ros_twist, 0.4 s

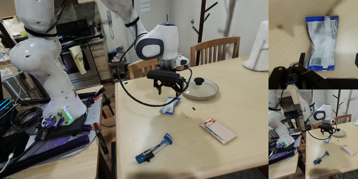R 511 -55 68, 0 0 -100, -73 68 0, 88. Camera 304 -588 494, 6 84 -54, 97 -17 -16

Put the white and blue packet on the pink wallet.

twist: {linear: {x: 0.006, y: -0.002, z: -0.081}, angular: {x: 0.00, y: 0.00, z: 0.00}}
gripper: {position: 0.088}
